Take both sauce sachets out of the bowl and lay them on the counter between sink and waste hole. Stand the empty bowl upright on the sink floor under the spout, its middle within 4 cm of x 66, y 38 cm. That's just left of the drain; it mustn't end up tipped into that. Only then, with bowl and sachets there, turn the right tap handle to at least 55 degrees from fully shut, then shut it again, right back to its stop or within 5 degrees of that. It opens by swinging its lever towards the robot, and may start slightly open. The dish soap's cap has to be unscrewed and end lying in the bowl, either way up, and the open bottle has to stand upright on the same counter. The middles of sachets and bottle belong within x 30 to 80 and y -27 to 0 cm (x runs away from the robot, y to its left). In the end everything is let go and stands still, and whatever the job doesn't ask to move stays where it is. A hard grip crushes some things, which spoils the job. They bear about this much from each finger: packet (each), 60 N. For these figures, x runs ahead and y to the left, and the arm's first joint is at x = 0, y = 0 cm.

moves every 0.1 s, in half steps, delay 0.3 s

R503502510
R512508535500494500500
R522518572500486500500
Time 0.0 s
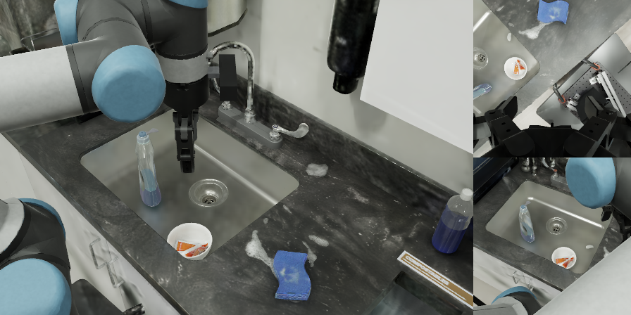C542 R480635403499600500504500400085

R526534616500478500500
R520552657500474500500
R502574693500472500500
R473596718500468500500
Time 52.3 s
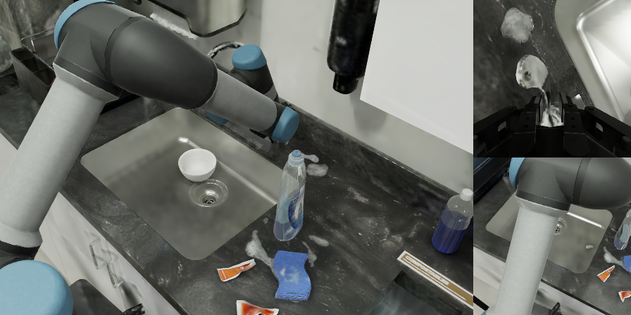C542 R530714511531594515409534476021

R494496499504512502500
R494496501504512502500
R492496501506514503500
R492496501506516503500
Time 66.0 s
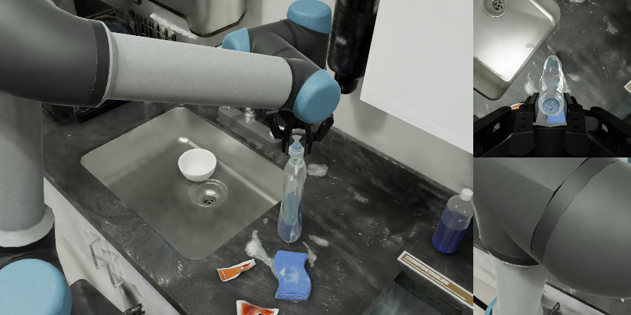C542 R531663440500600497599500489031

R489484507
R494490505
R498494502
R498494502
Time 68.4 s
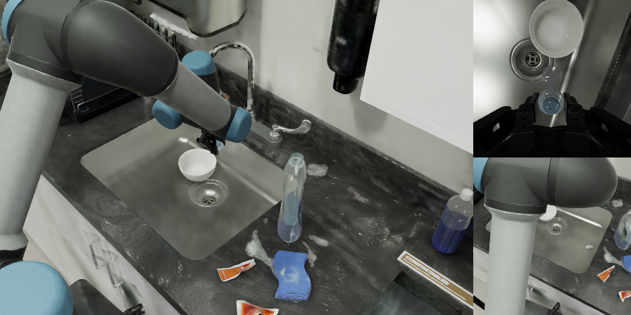C542 R484723509513598515543481588031

R468534503498486498490
R494514499
R500508496
R500506496
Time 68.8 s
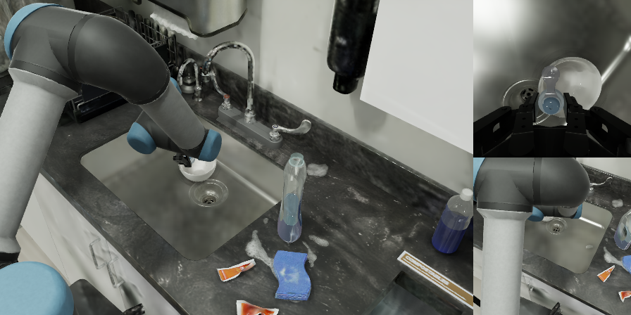C542 R465739517514597520515478596031

R500506496
R500506496
R500504498
hold
hold
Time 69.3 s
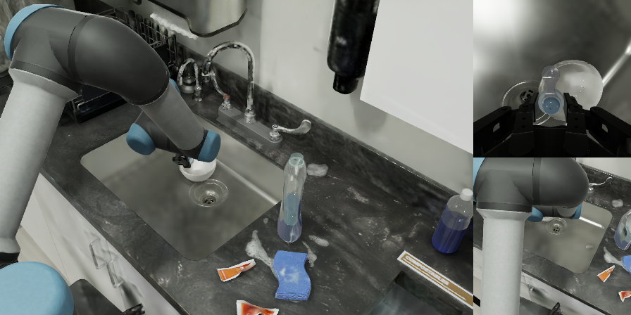C542 R465740517513597520514478597031

R505508506
R509512513
R514516519
R516516520
R512510515
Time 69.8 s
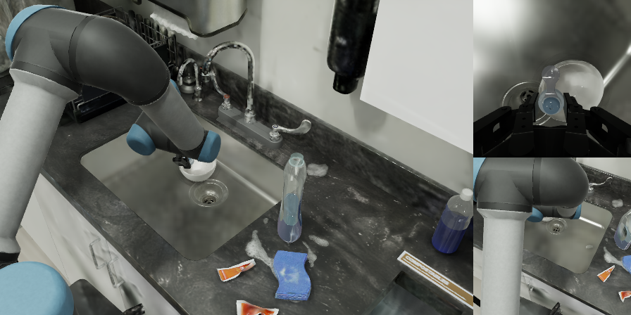C542 R465741518513597520514478597031

R514510517
R514512519
R514512515
R512512515
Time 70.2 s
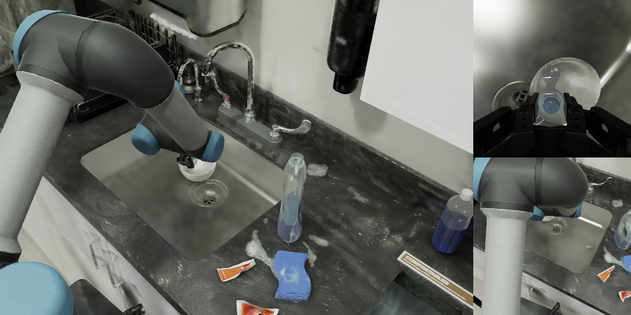C542 R467743520513597520514479597031

R514512517
R512512515
R511514513
R511520513
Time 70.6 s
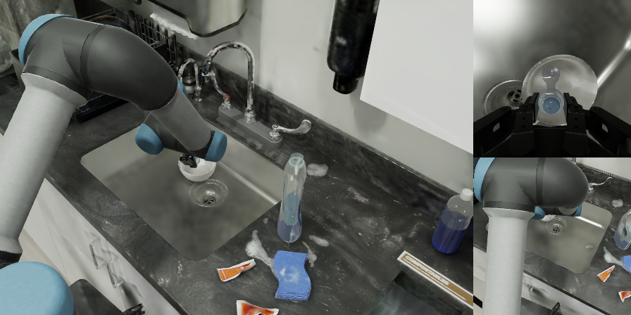C542 R469746523514597520514479597031

R511516511
R509520507
R509522507
R507520507
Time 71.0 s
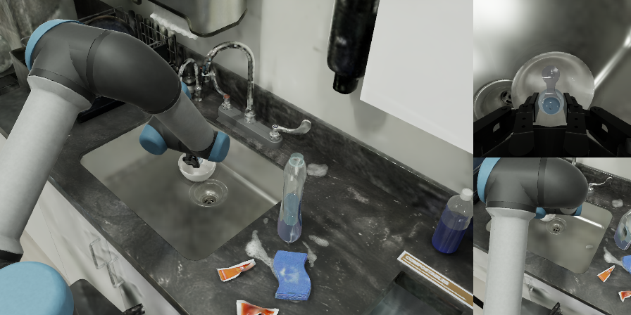C542 R471749526514597520514479597031

R507520505
R507524507
R507520505
R505514506
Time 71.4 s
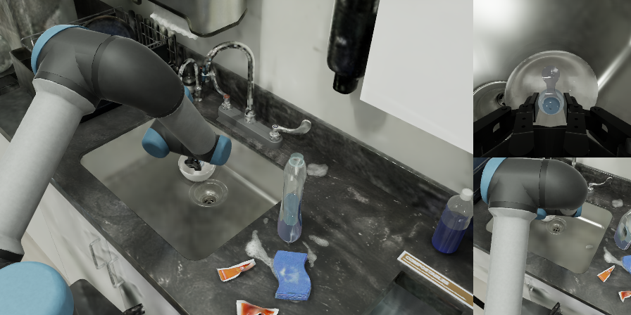C542 R471752527513597519514479597031

R505514506
R505512506
R504508504
R504500502
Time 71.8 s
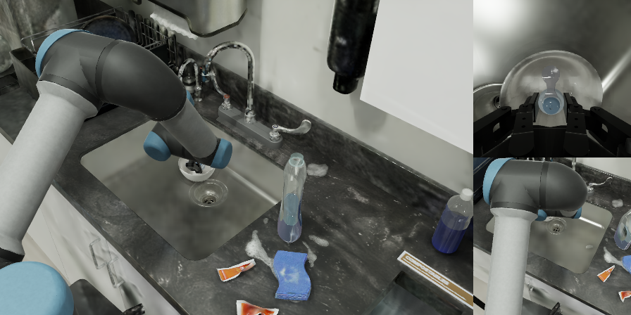C542 R472756527513597519514479597031

R504500502
R502498502502502500514
R502498502502502500508
R502498502502500500508
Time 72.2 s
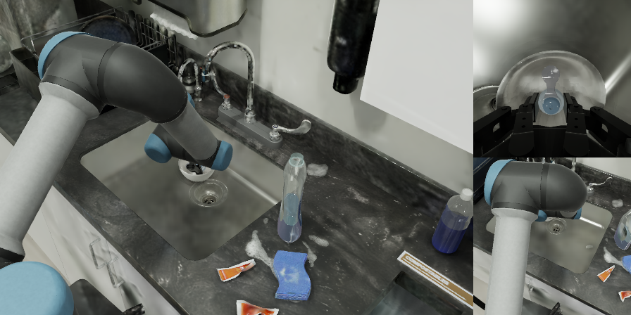C542 R472757528513597519514479597031

R502498500
R500488498
R498478496
R493450491
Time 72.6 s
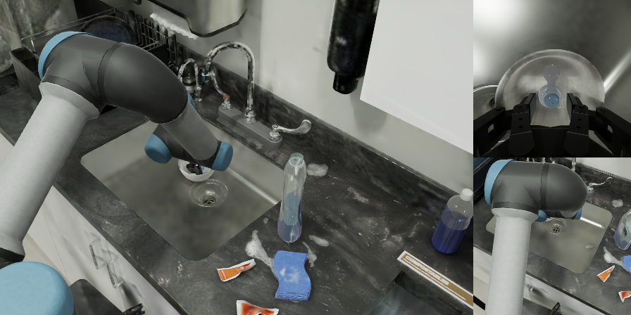C542 R472757528514597520514478597039

R491430487
R481410472500500500540
R474404461500500500540
R464404445500500500540
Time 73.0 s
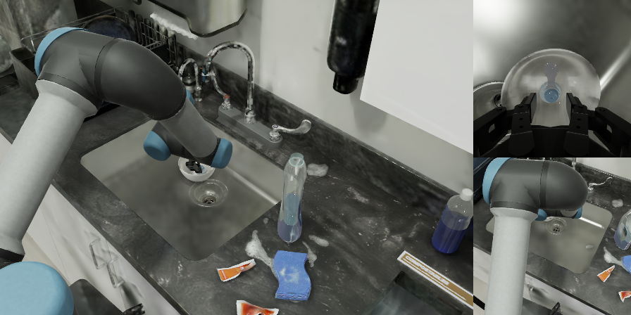C542 R472750526513597520514478597039

R462410442500500500532
R462422444500500500521
R467430449500500500509
R476450464
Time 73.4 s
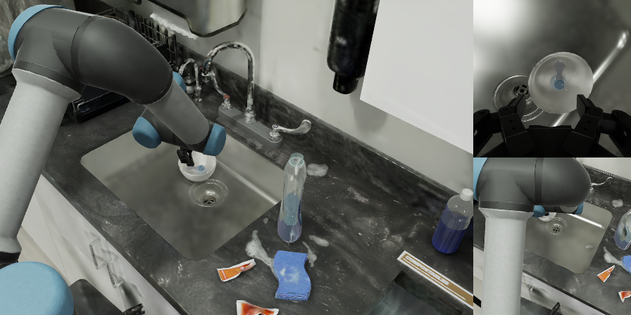C542 R466734517513597520515478597076

R484464478
R491484491
R494490497
R496496500
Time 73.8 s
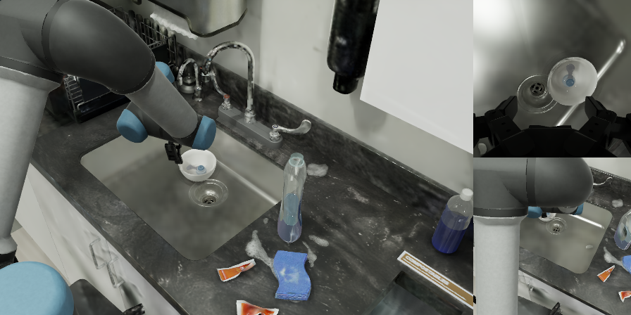C542 R462725510513597520515479597085

R496496500
R498496500
R498496500
hold
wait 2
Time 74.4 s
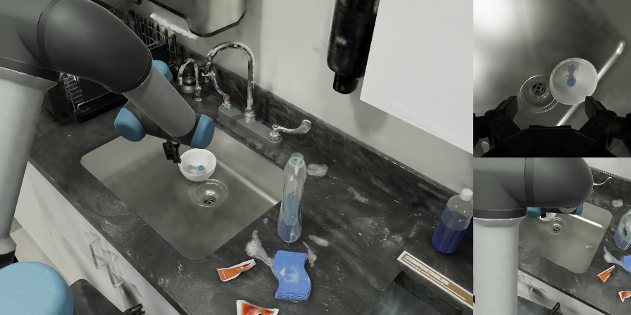C542 R462724509513597520515479597085

hold
hold
hold
hold
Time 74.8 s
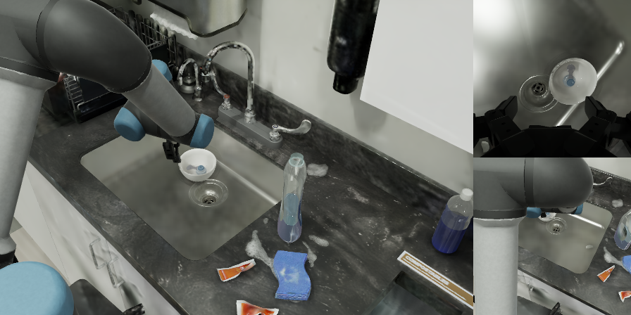C542 R461723509513597520515478597085

hold
hold
hold
hold
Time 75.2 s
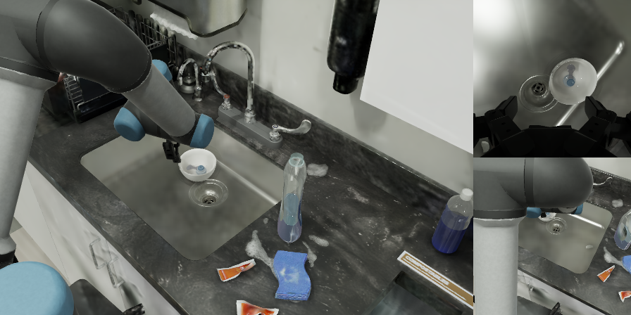C542 R461723509513597520515478597085

hold
hold
hold
hold
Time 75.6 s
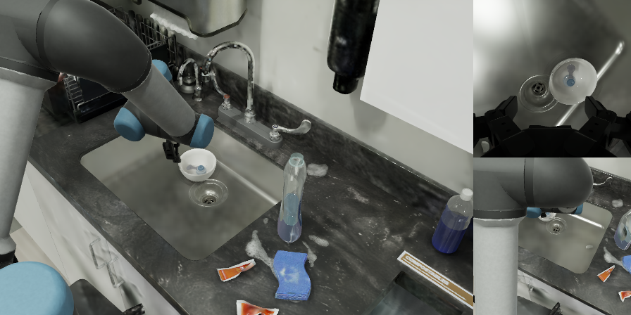C542 R461723509513597520515479597085

done
